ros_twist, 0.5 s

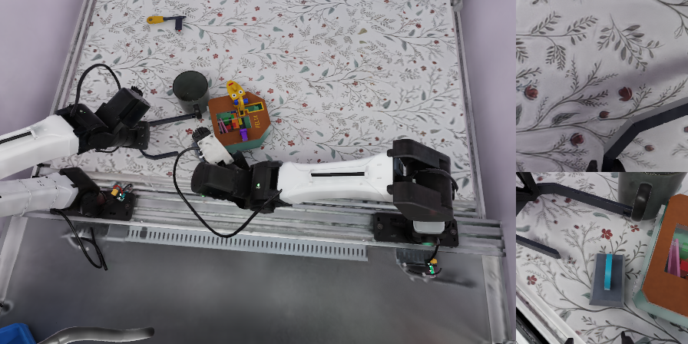R 103 100 105, 54 50 -68, 65 -76 -3, 29. L 186 309 46, 41 2 -91, -5 -100 -4, 8. Camera -154 -21 854, 31 2 -95, 8 -100 1

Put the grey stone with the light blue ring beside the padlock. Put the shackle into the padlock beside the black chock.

right_twist: {linear: {x: -0.023, y: -0.015, z: -0.001}, angular: {x: 0.05, y: -0.05, z: 0.05}}
right_gripper: {position: 0.030}
left_twist: {linear: {x: 0.005, y: -0.019, z: -0.004}, angular: {x: -0.01, y: -0.01, z: 0.01}}
left_gripper: {position: 0.000}
